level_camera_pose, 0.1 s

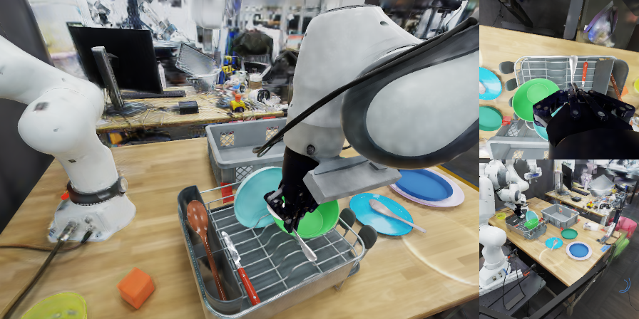R 104 346 297, -5 100 -6, -92 -7 -39, 5. Camera 545, 1 56 83, 100 -2 0
R526587324495600494408493461005

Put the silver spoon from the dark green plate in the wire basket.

R517588326494600497408493461000
